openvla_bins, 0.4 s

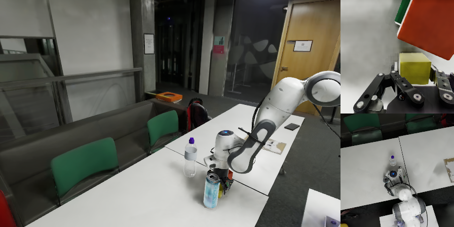R 254 408 979, -1 94 35, 78 23 -58, 58. Camera 748, 1 -94 -35

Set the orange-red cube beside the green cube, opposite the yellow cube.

129 105 120 128 128 128 255
